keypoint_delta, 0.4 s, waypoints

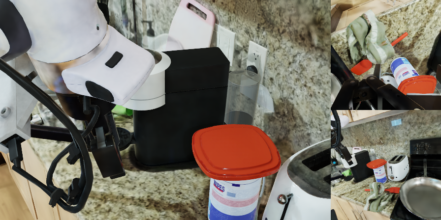R -75 374 461, 13 94 30, -24 -27 93, 82. Camera 742, 0 55 83, 100 0 0

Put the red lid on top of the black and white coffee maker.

R559554473492491595510428557
